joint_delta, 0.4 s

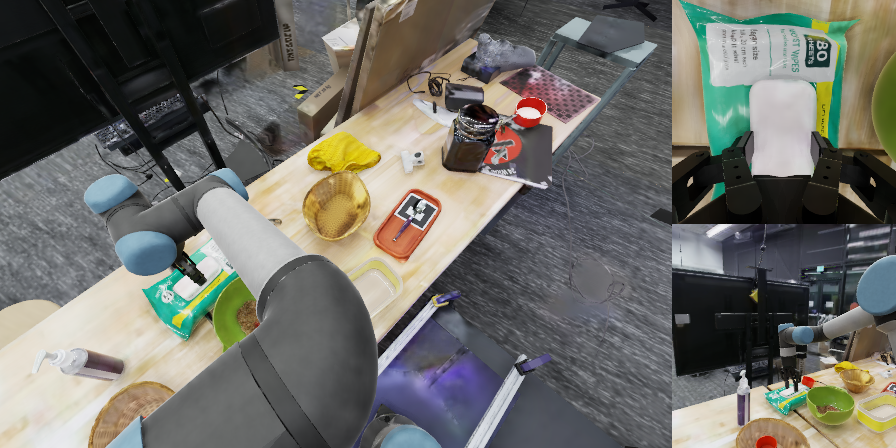R joints -196 -66 91 -105 -92 80, 596 -40 62, -18 2 -98, -98 10 18, 50. Camera 146 2 771, 29 -42 -86, -83 -56 0

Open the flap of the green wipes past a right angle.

R514654246837470527475
